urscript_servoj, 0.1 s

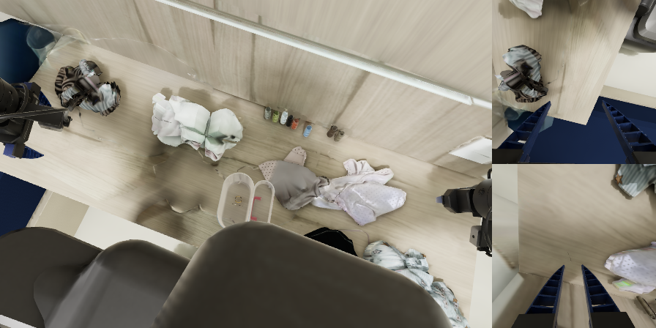R joints -57 -66 78 -60 79 -47 -113, 434 -409 47, 12 6 -99, -43 90 0, 33. L joints -64 114 -101 -95 -67 -46 -1, 203 561 168, 0 0 -100, -96 -28 1, 101. Camera 120 20 906, 24 9 -97, 36 -93 0
servoj([-1.0019, -1.1490, 1.3606, -1.0474, 1.3844, -0.8160, -1.9680]) # right
rq_move(174) # right
servoj([-1.1206, 1.9941, -1.7693, -1.6660, -1.1624, -0.8091, -0.0166]) # left
rq_move(2) # left

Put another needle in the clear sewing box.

servoj([-0.9968, -1.1252, 1.3464, -0.9909, 1.3613, -0.8290, -2.0414]) # right
rq_move(176) # right
rq_move(1) # left
